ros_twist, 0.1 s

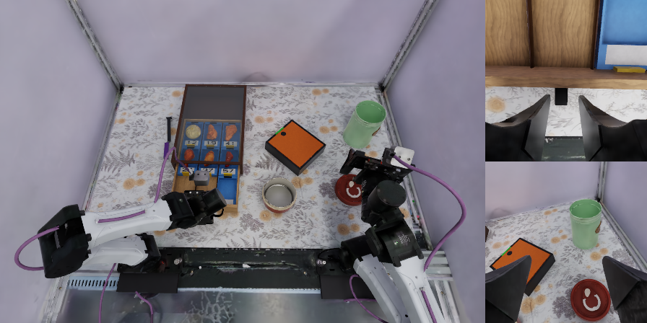R 226 -318 291, 98 -22 -3, -22 -97 -10, 87. L 145 151 58, 53 -1 -85, -1 -100 1, 36. Camera -174 -3 966, 49 3 -87, 1 -100 -2

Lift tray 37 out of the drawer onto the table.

right_twist: {linear: {x: 0.000, y: 0.000, z: 0.000}, angular: {x: 0.00, y: 0.00, z: 0.00}}
right_gripper: {position: 0.087}
left_twist: {linear: {x: -0.005, y: -0.007, z: 0.069}, angular: {x: -0.02, y: -0.02, z: -0.02}}
left_gripper: {position: 0.036}
